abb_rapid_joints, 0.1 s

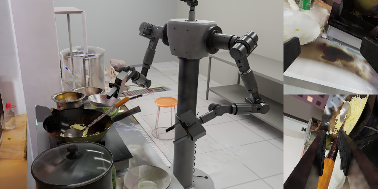R joints 113 -90 -103 -99 14 48 59, 598 -120 352, 89 36 -26, -7 -46 -88, 15. L joints -63 -79 119 -122 16 26 -38, 462 278 189, 84 -39 -37, -23 -89 40, 81. Torso joints 414. Base. Head -15 48. Camera 1554 1257 969, -62 -70 -34, -75 66 0
T_ROB_R: MoveAbsJ [113.3,-90.2,-103.3,-99.4,14.4,47.8,58.9], vmax, fine, tool0;
T_ROB_R: g_MoveTo 15.3;
T_ROB_L: MoveAbsJ [-63.0,-78.6,118.9,-122.1,16.0,25.8,-38.4], vmax, fine, tool0;
T_ROB_L: g_MoveTo 81.1;
Set_torso [413.6];
Set_base [0.0,0.0,0.0];
Set_head [-14.9,47.8];

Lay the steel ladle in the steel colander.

T_ROB_R: MoveAbsJ [113.0,-93.0,-102.0,-99.4,12.3,50.7,60.6], vmax, fine, tool0;
T_ROB_R: g_MoveTo 56.1;
T_ROB_L: g_MoveTo 79.6;
Set_head [-14.8,47.7];
